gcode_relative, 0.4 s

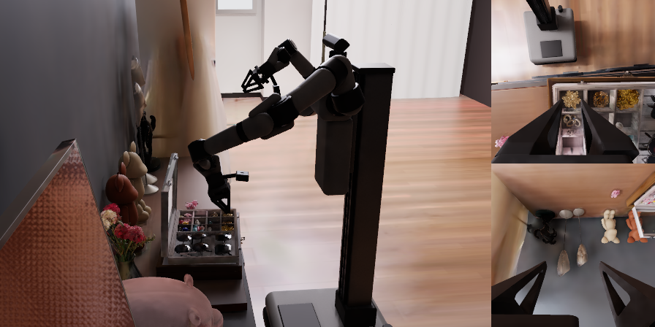R 280 -253 399, 78 0 -62, 2 100 2, 89. L 382 172 83, -34 4 -94, 7 100 2, 31. Camera 482 1800 838, -9 -93 -34, -100 10 0

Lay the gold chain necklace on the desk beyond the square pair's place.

T2 G91 G1 X-2.3 Y-0.6 Z-6.7 A0.0 B0.0 C0.0 S30.5
